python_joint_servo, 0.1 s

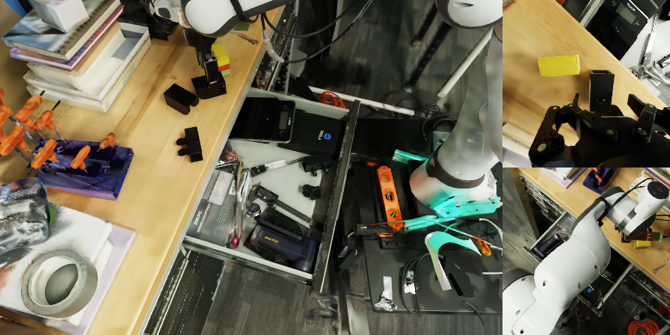R joints 0 21 -17 -97 7 118 -45, 632 -159 406, -2 1 -100, -43 90 1, 85. Camera 466 479 1037, 4 -51 -86, -100 -8 0
arm.servo_j([0.007, 0.371, -0.290, -1.701, 0.116, 2.056, -0.778])
arm.gripper.move(0.085)

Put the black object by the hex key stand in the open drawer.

arm.servo_j([0.008, 0.400, -0.287, -1.757, 0.126, 2.157, -0.777])
